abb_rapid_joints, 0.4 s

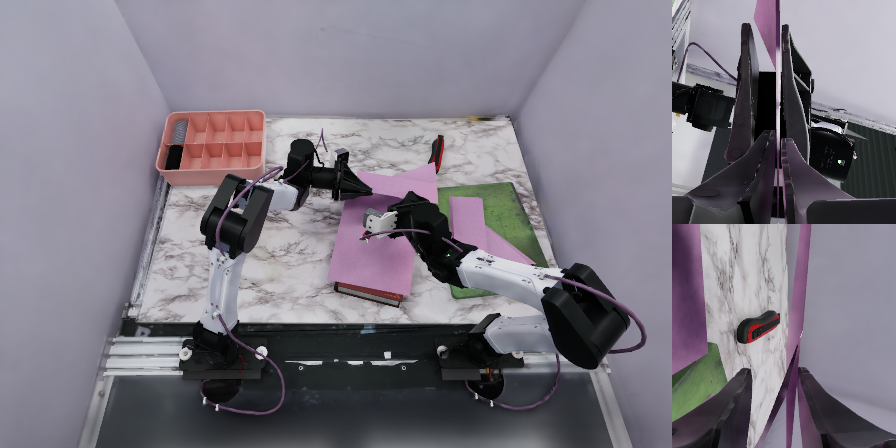R joints 39 74 30 22 20 -75, 339 -140 165, 89 30 -35, 38 -3 93, 26. L joints -24 126 74 44 69 -103, 364 -40 176, -7 -100 -6, 35 -8 93, 3. Camera -175 52 946, 49 -2 -87, -1 -100 1
T_ROB_R: MoveAbsJ [39.3,73.7,30.1,22.2,19.5,-75.0], vmax, fine, tool0;
T_ROB_R: g_MoveTo 25.7;
T_ROB_L: MoveAbsJ [-24.4,125.7,73.6,44.0,69.4,-103.1], vmax, fine, tool0;
T_ROB_L: g_MoveTo 3.0;

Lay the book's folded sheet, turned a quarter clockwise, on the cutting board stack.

T_ROB_R: MoveAbsJ [38.6,74.0,30.3,25.4,20.9,-75.3], vmax, fine, tool0;
T_ROB_R: g_MoveTo 0.0;
T_ROB_L: MoveAbsJ [-24.5,125.4,73.3,44.3,69.3,-103.3], vmax, fine, tool0;
T_ROB_L: g_MoveTo 0.0;
